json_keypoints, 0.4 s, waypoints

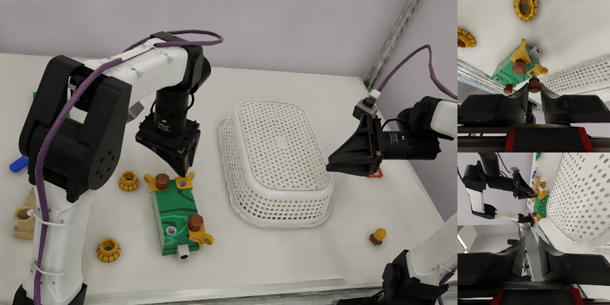R 240 -202 188, 23 94 -26, 18 -30 -94, 31. L 287 83 114, 1 -1 -100, 87 -49 1, 26. Camera -249 190 731, 66 -24 -71, -15 -97 19
{"right": {"points": [212.9, -314.2, 218.8, 235.5, -193.9, 211.4, 244.7, -209.2, 163.9]}, "left": {"points": [286.6, 83.7, 233.5, 307.7, 71.7, 113.7, 267.2, 94.4, 113.3]}}

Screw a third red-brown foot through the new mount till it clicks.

{"right": {"points": [212.7, -314.1, 218.6, 235.3, -193.8, 211.3, 244.5, -209.1, 163.6]}, "left": {"points": [284.6, 79.8, 223.1, 293.0, 73.7, 103.1, 275.2, 84.0, 103.1]}}
